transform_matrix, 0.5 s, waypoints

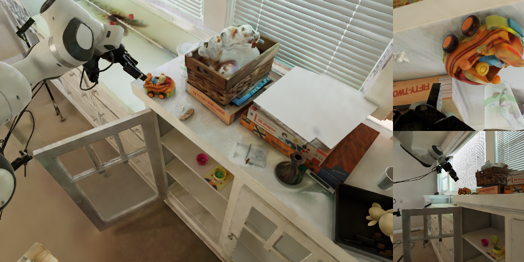R 728 190 511, 51 -28 -81, 50 87 1, 87. Camera 204 -373 1081, 54 34 -77, 53 -85 0
matrix: -0.704 0.496 0.508 0.728 0.407 0.868 -0.283 0.190 -0.582 0.008 -0.813 0.511; gripper: 0.087

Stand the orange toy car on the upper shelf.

matrix: -0.653 0.553 0.517 0.745 0.436 0.833 -0.340 0.207 -0.619 0.003 -0.785 0.520; gripper: 0.088
